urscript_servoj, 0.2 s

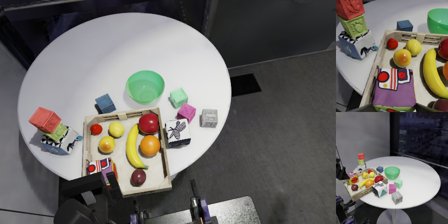R joints 40 78 41 1 32 21, 319 171 82, 86 4 -50, 5 -100 0, 74. Camera 150 1 766, 47 -12 -88, -25 -97 0
servoj([0.7042, 1.3533, 0.7097, 0.0137, 0.5580, 0.3624])
rq_move(0)

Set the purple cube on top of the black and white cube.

servoj([0.7017, 1.3726, 0.6881, 0.0329, 0.5526, 0.3581])
rq_move(1)
